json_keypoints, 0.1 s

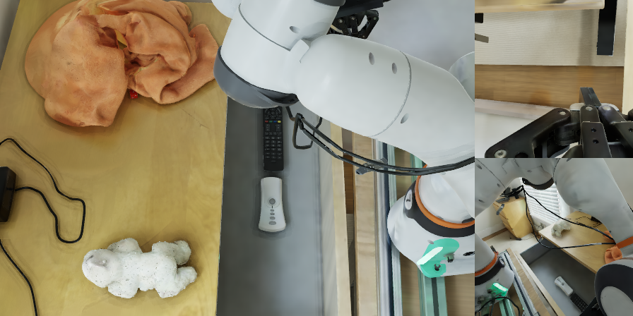R 121 -406 15, -37 29 -88, 93 6 -37, 0. Camera 308 432 1033, 4 -48 -88, -100 -9 0
{"arm": {"points": [165.1, -440.9, 120.8, 111.7, -406.6, 18.5, 130.2, -405.3, 11.2]}}

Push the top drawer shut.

{"arm": {"points": [162.2, -442.4, 114.6, 111.0, -408.2, 11.1, 129.8, -406.8, 4.2]}}
